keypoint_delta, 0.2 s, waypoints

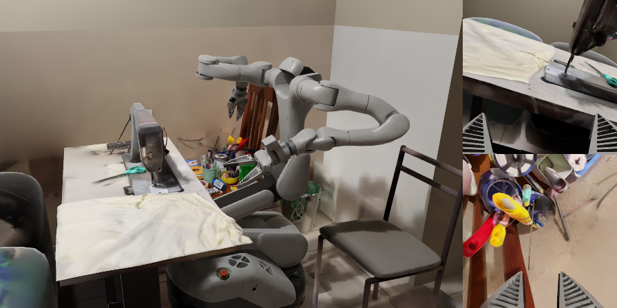R 17 630 2348, -14 84 52, -84 -38 38, 38. L 4 621 1461, -90 32 -30, -39 -30 87, 119. Camera 974, 0 34 94, 100 0 0

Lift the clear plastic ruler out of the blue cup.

R500501499503502498496498502 L500500500502501496498499504
